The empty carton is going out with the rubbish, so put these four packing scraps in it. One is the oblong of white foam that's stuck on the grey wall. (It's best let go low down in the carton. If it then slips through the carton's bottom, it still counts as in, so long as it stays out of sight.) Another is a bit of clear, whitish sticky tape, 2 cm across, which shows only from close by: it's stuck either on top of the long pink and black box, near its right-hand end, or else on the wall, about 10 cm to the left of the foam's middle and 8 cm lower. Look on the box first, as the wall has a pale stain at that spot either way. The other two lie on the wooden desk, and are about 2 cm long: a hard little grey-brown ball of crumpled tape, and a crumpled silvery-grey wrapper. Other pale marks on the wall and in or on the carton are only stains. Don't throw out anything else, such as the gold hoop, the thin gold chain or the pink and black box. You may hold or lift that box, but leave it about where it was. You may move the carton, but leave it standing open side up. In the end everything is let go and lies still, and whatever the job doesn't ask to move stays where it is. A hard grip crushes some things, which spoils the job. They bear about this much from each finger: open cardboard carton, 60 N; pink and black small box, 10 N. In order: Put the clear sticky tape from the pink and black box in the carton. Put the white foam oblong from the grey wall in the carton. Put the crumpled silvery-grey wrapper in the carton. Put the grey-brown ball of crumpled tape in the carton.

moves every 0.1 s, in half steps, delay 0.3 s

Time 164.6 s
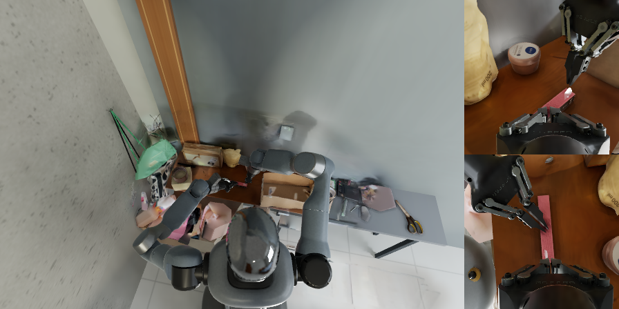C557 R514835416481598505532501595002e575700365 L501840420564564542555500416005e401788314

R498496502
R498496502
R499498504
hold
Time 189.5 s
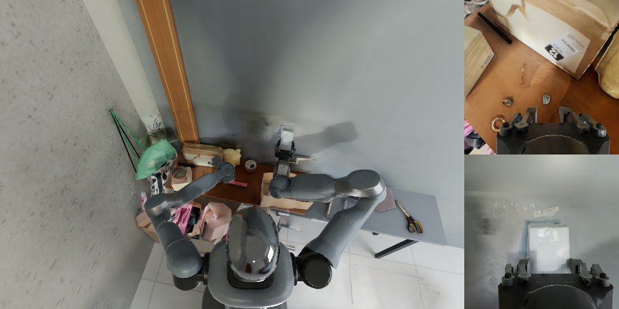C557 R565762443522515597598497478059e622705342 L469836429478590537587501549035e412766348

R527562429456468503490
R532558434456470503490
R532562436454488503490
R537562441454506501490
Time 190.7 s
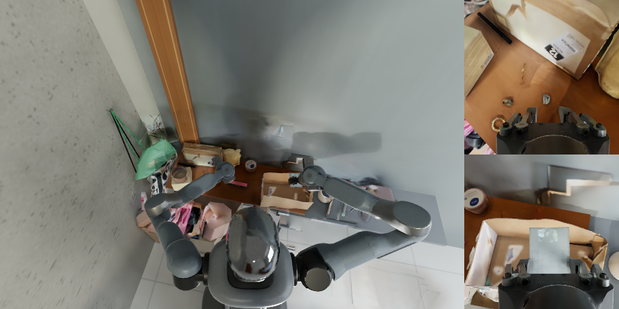C557 R579804400498594533600503498059e640703314 L469836429478590537587501549035e412766348

R517620493
R505612503
R504586510
R505568507
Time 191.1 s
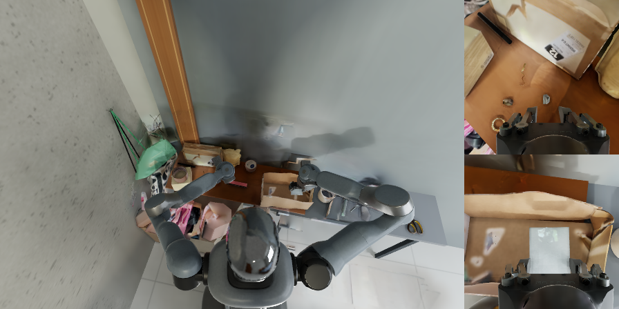C557 R583826398502598518600500492059e633703327 L469836429478590537587501549035e412766348

R503544508
R503528506
R501512506
R499504504
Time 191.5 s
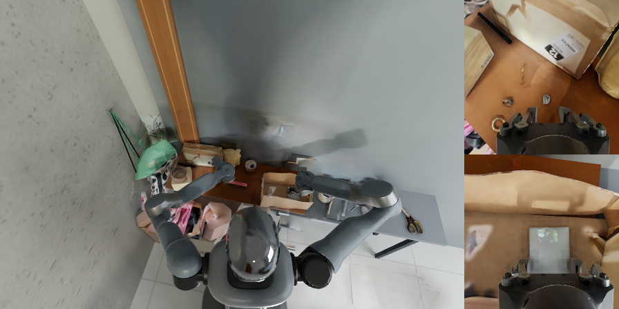C557 R583842399502599517600500492059e630709335 L469836429478590537587501549035e412766348

R498500502500500500514
R498500500500500500514
R498500500500498500512
hold
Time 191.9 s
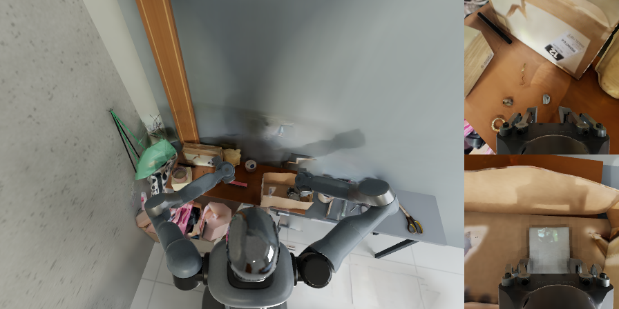C557 R584845400502599517600499492059e629711337 L469836429478590537587501549035e412766348

hold
hold
hold
hold
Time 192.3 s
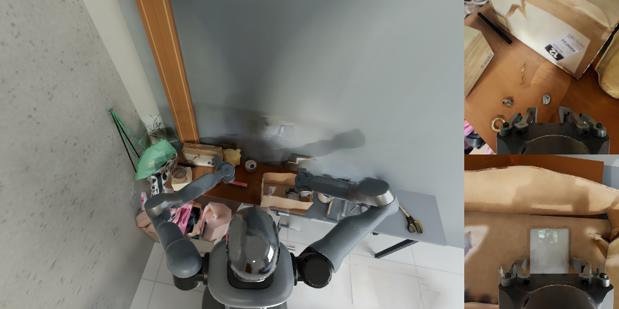C557 R584845400502599517600499492072e629710337 L469836429478590537587501549035e412766348

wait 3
R500486498 L497508505
R499472494 L491516509
R498438488 L484532517e497482507
R497410482 L483542519498498500500e498480511
R499390480 L478530518
R502382475 L488520512
R515382465506494501500 L497514505
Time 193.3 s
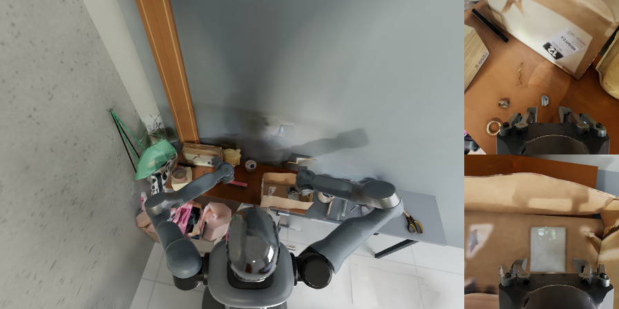C557 R584836398502599516600499492072e632707332 L469841431479590537587500549035e412765349

R526386459511486502500 L498514500e497480509
R537402450515476504500 L498512500e496474511
R543408451521468503500e485382357 L493504505
R548422446518470501500e455358369 L494506501
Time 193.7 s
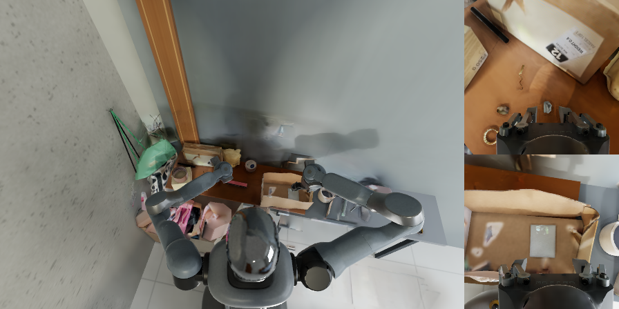C557 R587812392502598519600499496072e638699315 L467845433478591537587500550035e413764350

R554430447516476501500e453388368 L496508499
R542454459512486500500e467436404 L496508499500500500475e495480507
R523474476506494501500 L496508499500500500475e495474509
R506490489 L489508496498500502482
